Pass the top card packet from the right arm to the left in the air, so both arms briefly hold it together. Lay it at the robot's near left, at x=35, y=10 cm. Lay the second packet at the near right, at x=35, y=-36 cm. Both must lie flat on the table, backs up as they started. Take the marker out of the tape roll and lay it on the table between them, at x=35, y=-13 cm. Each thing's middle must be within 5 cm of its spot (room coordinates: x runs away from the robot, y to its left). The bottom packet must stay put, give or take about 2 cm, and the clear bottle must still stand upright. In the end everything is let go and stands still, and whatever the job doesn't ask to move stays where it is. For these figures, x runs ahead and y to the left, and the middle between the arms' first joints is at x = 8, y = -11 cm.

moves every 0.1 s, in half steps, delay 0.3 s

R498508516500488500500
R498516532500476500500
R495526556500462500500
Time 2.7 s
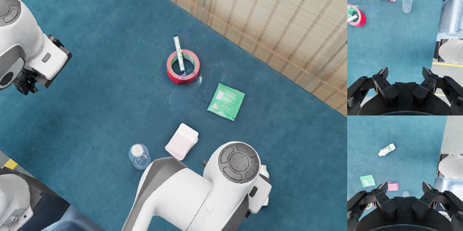C575 R526771278498600497445497417085e465684179 L423770346497600499445498417085e361685247

R495536573500452500500
R494542582500446500500
R496546586497442500500
R499546586497442500500
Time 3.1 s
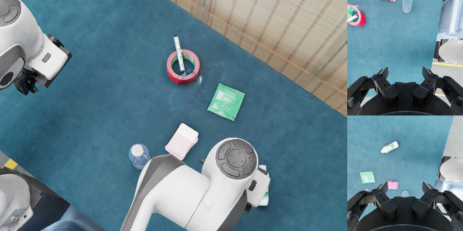C575 R525772281499600498454498411085e467683181 L423770346497600499445498417085e361685247

R501544586497442500500
R501544586499442499500
R503544585499442499500
R503544585499442499500
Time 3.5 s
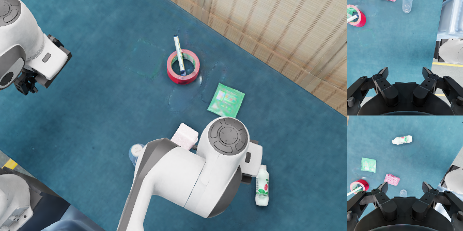C575 R523778292499600499480499402085e474679190 L423770346497600499445498417085e361685247

R503544585499440499500
R504544586499440499500
R504546586499442499500
R503546588499442499500
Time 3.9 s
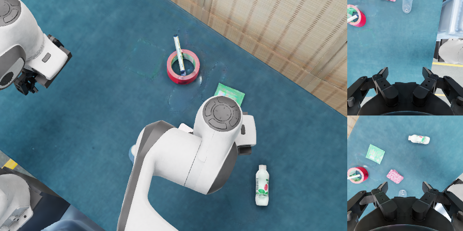C575 R522783304500600499508499400085e480677201 L423770346497600499445498417085e361685247

R503548588499442499500
R503548588499442499500
R503548588500442500500
R503550585500440500500
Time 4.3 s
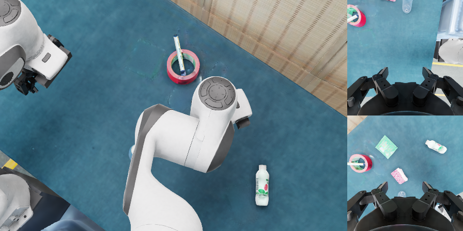C575 R521788315500600500536500407085e485677212 L423770346497600499445498417085e361685247

R503550582500442500500
R502540564499458499500
R498544551500464500500
R496544539500466500500
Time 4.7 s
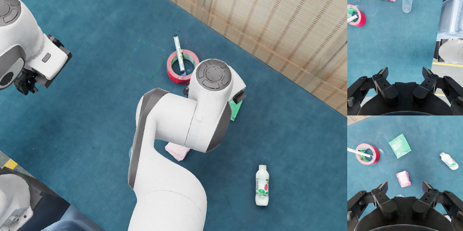C575 R521794326500600500561500421085e488678224 L423770346497600499445498417085e361685247

R495544532500468500500
R493542528500470500500
R494538522500478500500
R495532515500486500500
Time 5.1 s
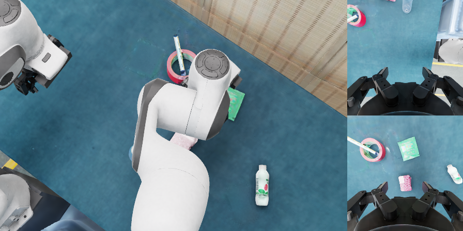C575 R521799332500600500575500433085e491681232 L423770346497600499445498417085e361685247

R494530511500490500500
R494528508501492499500
R494528508501492499500
R494528505501492499500
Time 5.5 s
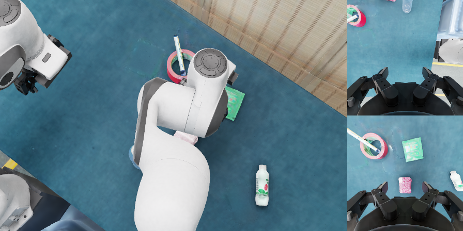C575 R520804334500600500580500441085e492682236 L423770346497600499445498417085e361685247

R494522503501494499500
R496518501
R496514501
R497512500
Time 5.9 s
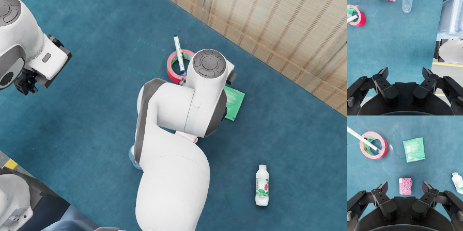C575 R520806335500600500581500442085e492683237 L423770346497600499445498417085e361685247

R497512500
R496510498
R499508499
R499504499
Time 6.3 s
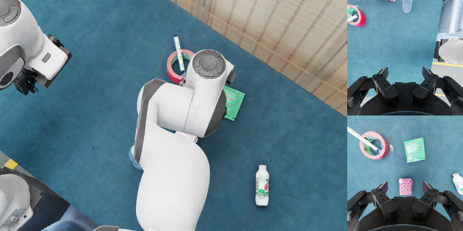C575 R519807335500600500582500443085e492683238 L423770346497600499445498417085e361685247

hold
hold
hold
hold
